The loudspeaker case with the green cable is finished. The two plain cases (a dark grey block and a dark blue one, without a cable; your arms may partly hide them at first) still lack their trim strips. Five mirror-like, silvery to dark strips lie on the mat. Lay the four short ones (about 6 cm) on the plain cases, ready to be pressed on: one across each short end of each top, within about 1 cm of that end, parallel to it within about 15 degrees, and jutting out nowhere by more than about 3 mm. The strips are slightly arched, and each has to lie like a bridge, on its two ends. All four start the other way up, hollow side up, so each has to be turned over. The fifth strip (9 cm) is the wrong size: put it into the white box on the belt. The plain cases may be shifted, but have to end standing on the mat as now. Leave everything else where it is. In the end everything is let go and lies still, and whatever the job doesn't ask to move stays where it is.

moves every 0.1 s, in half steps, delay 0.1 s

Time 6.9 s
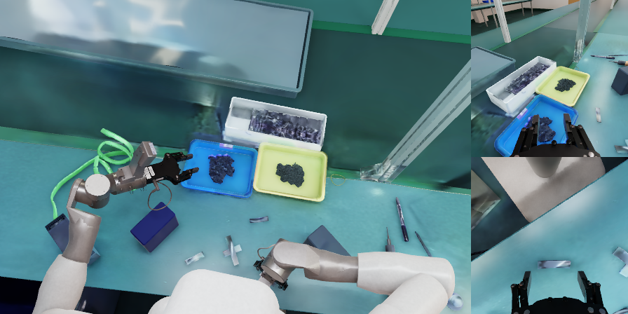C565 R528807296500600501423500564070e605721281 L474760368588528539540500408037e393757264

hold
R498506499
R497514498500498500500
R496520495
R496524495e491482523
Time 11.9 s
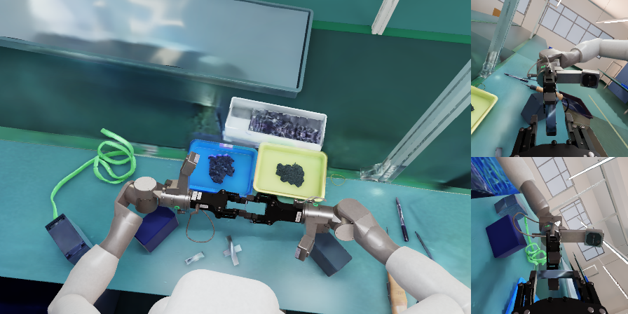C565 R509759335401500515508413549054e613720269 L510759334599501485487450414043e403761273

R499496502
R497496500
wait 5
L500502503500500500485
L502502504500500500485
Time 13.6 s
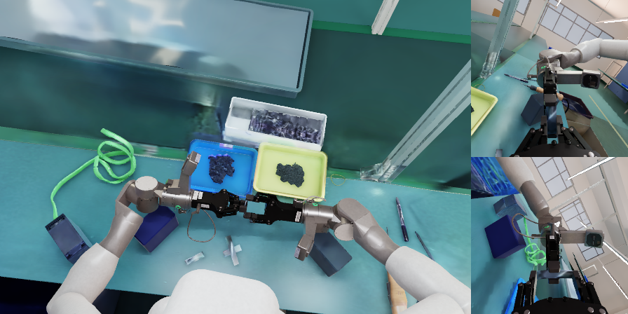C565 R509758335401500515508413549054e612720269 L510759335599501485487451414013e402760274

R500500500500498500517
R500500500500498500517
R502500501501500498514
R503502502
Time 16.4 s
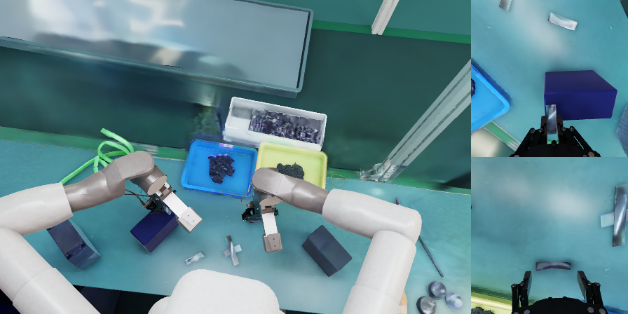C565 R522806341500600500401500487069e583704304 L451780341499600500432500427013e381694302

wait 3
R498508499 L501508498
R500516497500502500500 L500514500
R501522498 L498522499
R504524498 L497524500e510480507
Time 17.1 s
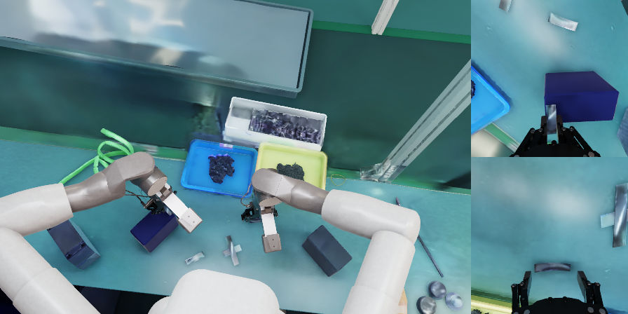C565 R521807341499600500401499487069e582705304 L452781341500600500432500427013e382694302

R503522500 L497522500e511474508
R501520498 L495516504
R501514498 L498510503
R502508497 L499508502
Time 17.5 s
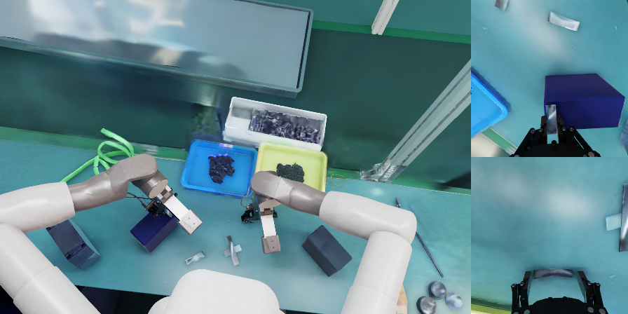C565 R521811341499600500401499487069e582707304 L451785341500600500432500427013e383691303

R503504500501502498495 L497504500500500500514e508478503
R503502500501502498495 Le509472504
R502502497500500500490 L496498505502500501507
R501502498500500500493
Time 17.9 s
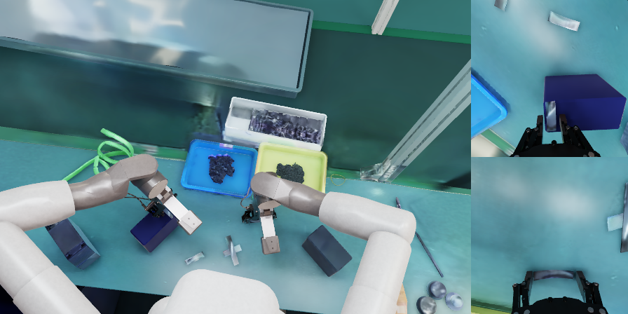C565 R521812341500600501401500488065e581708304 L451786341500600500432500427025e384688304

R503502500500500500477
R503502500500500500480 Le509476504
R503502500500500500482 Le509476504
R503502500500500500482 L496498502
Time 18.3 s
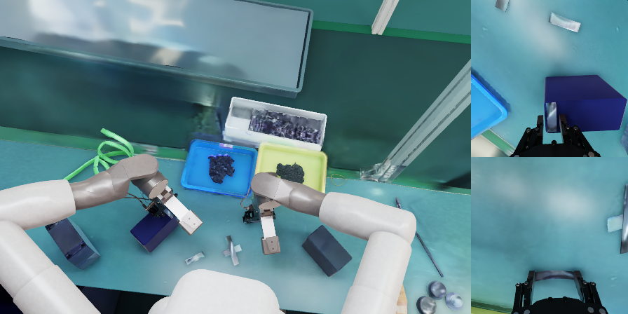C565 R521812341499600501401499488059e582708304 L452786341500600500432500427024e385687304

R503500500500500500482
R503500500
R502502501
R500502500
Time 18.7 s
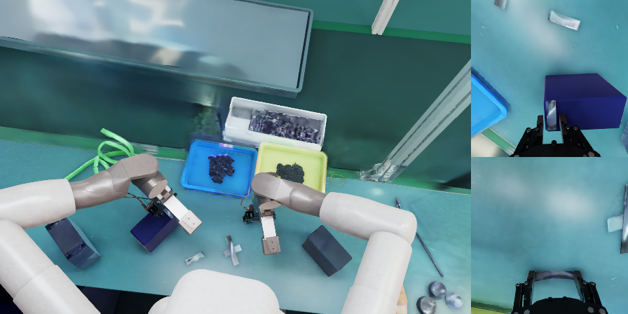C565 R521812340499600501401499488059e582708304 L451786341500600500432500427024e385686304

hold
hold
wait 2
R500484500500502503490 L504484501498500499500
R499466502499502504490 L507468500496498495500
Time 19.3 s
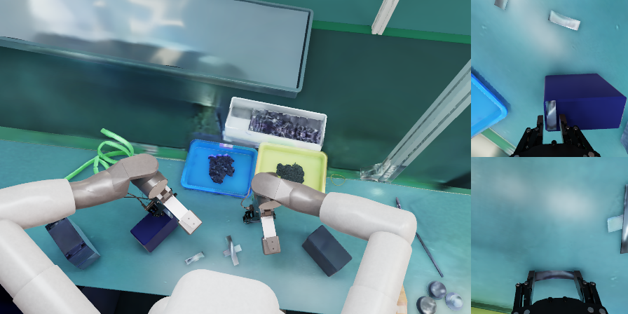C565 R522811340499600500401499488059e584707303 L451785341500600499432499427024e384686303

R491434506497508530490 L526446509485486474500
R484414511496514552490 L540434517473476455500
R491410516495518561490 L546438529469470447518e480512483
R484412515494518565490 L548452526466468445518e489518492
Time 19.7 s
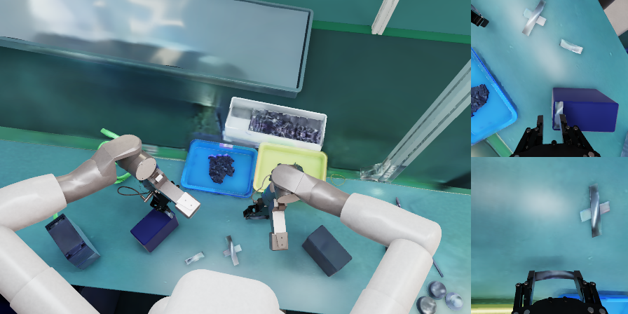C565 R519799340474597498404474494059e593705297 L459774341523596486440503420027e382686301

R484418515493520567490 L547462527465468447512
R485424514491520566490 L548468526465470447500
R486430515492520564490 L551472522465470447500
R484430515492520564490 L550476520463470445500
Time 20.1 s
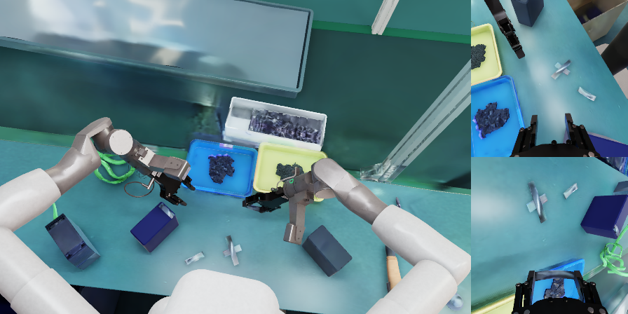C565 R514780343427569500431428509059e605709285 L473764345567568472461500408042e381693301

R479432515490518564490 L553480516462470447500
R476432515490518564490 L555484516462470447500
R471432516491518563490 L563486509462472447500
R465432514492518561490 L565490506464474448500
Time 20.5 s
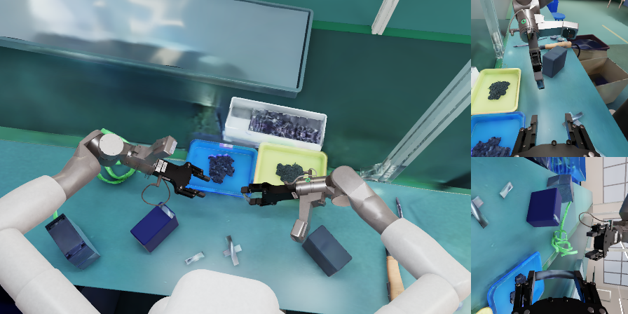C565 R509767346406534506468407520059e608716279 L484758348591533475477489403042e382702302

R458446513494514552490 L562496501469480457500
R453458510493510542490 L557500497475484467500
R460474507496506522490 L545502496486490482500
R469488505500502507490 L533506492495498496500e509524502
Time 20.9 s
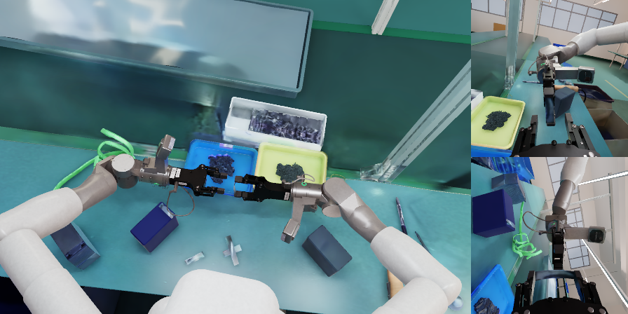C565 R501756348401502515502403526059e605724279 L496755349599502485486476404042e385712304

R485492504 L516500495e503514500
R493494502 L504500498
R499494502
R499494502
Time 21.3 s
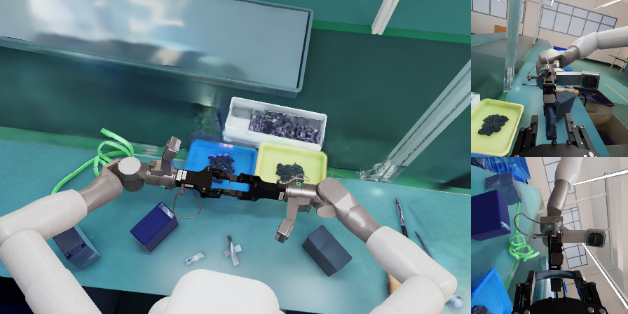C565 R498755349401500515504403526059e604725280 L500755349599501486486475404042e386714304

R499494502
R500496503
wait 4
L499500502500500500486
L498502503500500500486
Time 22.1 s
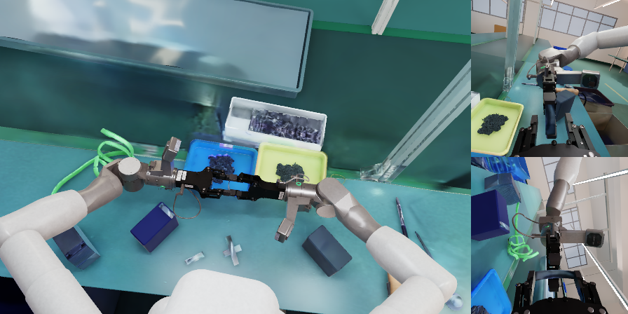C565 R498755349401500515504403525059e604725280 L499755349599501485486475404040e386715304

L499502502500500500472
L500500500500500500480
L501498498501500498488
hold
